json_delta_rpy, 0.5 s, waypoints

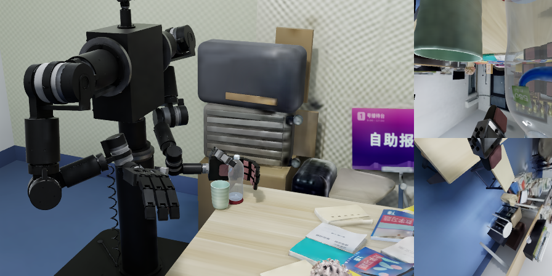R 351 -477 256, 93 1 -36, 0 -100 -3, 117, tips -37 84 167, 69 210 227, 65 238 202, 64 257 170. L 434 137 169, 64 -13 76, -76 -3 64, 86, tips -26 -96 160, 0 -185 191, -7 -210 167, -7 -226 136. Camera 939 -1678 1000, -32 88 -34, 94 34 0

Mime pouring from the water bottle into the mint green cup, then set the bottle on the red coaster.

{"right": {"thumb": {"thumb_x": -0.1, "thumb_y": 0.0, "thumb_z": -0.1}, "middle": {"middle_x": -0.1, "middle_y": 0.0, "middle_z": 0.0}}, "left": {"position": {"x": -89.2, "y": 26.3, "z": 60.0}, "rotation": {"roll": -0.5, "pitch": -0.2, "yaw": -0.4}, "grip": 0.95, "thumb": {"thumb_x": -5.1, "thumb_y": 3.4, "thumb_z": 3.2}, "index": {"index_x": 52.0, "index_y": -31.3, "index_z": 20.0}, "middle": {"middle_x": 53.8, "middle_y": -33.6, "middle_z": 19.1}, "ring": {"ring_x": 50.4, "ring_y": -33.4, "ring_z": 16.9}}}
